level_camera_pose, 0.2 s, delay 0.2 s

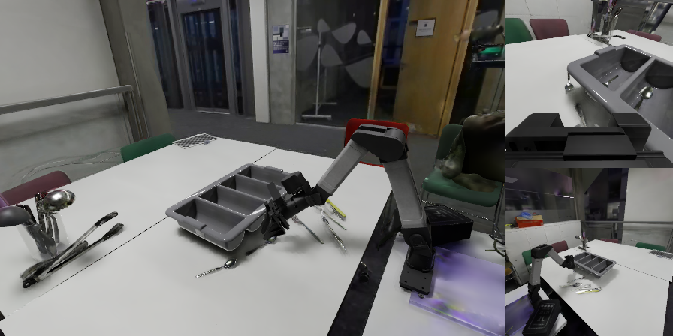R 15 597 768, -87 48 -13, -20 -9 97, 28. Camera 646, -2 41 91, 100 5 0
R504649442413548487480491597028

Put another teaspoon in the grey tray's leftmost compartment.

R501655442413548487481492598027
